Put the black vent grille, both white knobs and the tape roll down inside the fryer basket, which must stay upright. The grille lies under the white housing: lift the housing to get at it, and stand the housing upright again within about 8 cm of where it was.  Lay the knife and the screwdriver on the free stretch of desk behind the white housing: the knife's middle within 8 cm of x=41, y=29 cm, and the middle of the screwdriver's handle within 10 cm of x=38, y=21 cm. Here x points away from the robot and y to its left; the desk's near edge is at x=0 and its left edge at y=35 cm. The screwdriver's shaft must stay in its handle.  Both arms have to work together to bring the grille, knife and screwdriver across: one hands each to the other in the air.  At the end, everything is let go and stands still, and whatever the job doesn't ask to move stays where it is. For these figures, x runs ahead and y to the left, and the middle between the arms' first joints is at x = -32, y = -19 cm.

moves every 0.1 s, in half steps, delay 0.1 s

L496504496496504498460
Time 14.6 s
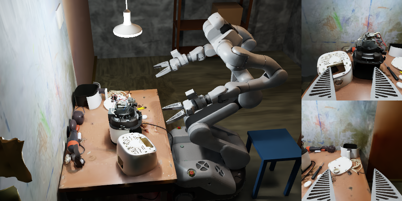C534 R505761730408538490489499599119e666708727 L519760597408536486486503599118e680707618

L495506489495506493460
L486512480487514486460
L479514471482522482475
L472518465476528477483
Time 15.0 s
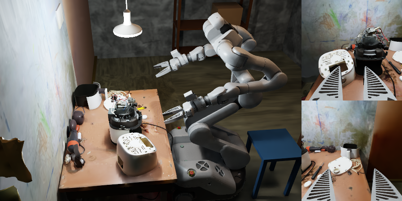C534 R505761730408538490489499599119e666708727 L518763592410542489493511599060e678711612

L466520462473532473500
L464518464475534471500
L466516466479536471500
L470516466485538470500e403480348
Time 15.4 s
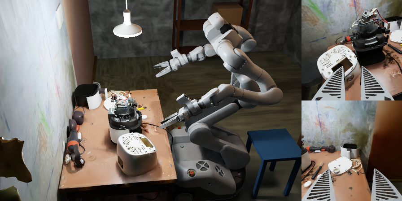C534 R505761730408538490489499599119e666708727 L513768583419558499518526595048e665719589

L473516469488540468500e398450353
L477514471492540467500
L481512472494540465500
L481510470494540465500
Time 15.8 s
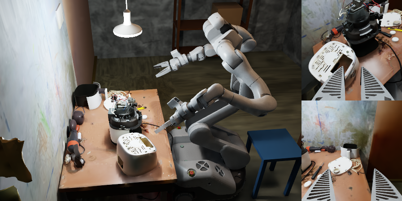C534 R505761730408538490489499599119e666708727 L510772577436576516549524584048e645710562

L479510471494540467500
L479510469494540467500
L479508469496540465500
L479502471495534473500
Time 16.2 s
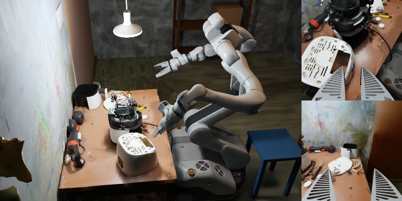C534 R505761730408538490489499599119e666708727 L508776572463589528574509567048e622691549

L477494471494526481500
L486494484495518487500
L485490486497512494500
L483486492498510496500
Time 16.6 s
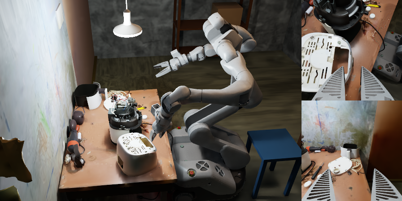C534 R505761730408538490489499599119e666708727 L507778569482593531584498554048e604677547

L475480487498510498500
L463466490497506506500
L465466492497502508500
L490490497
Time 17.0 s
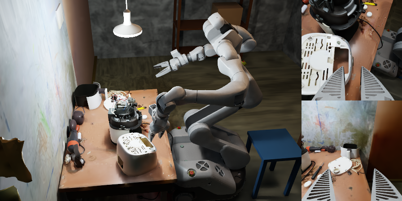C534 R505761730408538490489499599119e666708727 L505777568487594531587496550048e599678547

L496494498
L498498498
L502500498
hold
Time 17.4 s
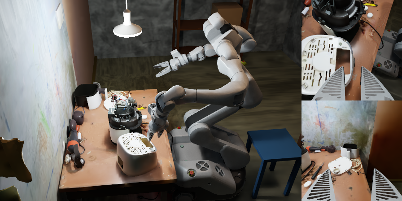C534 R505761730408538490489499599119e666708727 L504776568486594531587497549048e598677547

hold
hold
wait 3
L498508502
L495518506
